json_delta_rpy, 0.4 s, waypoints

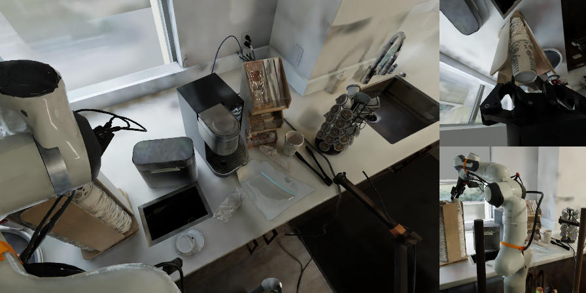R 614 182 494, 33 40 -85, -77 64 1, 59. Camera 197 -61 958, 51 -27 -82, -47 -89 0

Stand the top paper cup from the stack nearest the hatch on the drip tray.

{"arm": {"position": {"x": -23.0, "y": -24.7, "z": 93.2}, "rotation": {"roll": 7.6, "pitch": -6.7, "yaw": -4.6}, "grip": 0.67}}
